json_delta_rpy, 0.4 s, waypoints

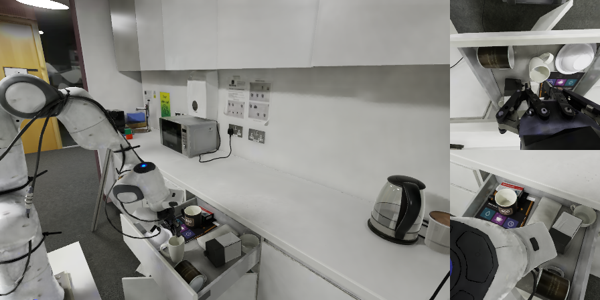R 460 -76 -33, 31 1 -95, -3 100 0, 40. Camera 83 -775 578, 65 70 -30, 74 -67 2

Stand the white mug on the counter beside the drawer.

{"arm": {"position": {"x": 15.6, "y": -10.8, "z": -82.2}, "rotation": {"roll": 0.0, "pitch": 0.0, "yaw": -0.1}}}
